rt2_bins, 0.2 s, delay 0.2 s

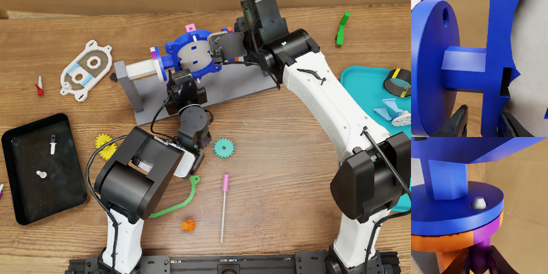R 518 -44 228, 69 17 -71, 68 19 71, 17. L 461 124 156, 95 31 2, 31 -95 5, 25. Camera 30 42 908, 33 2 -94, -2 -100 -2

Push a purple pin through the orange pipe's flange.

0 125 130 130 128 127 129 175 110 123 127 128 130 128 191
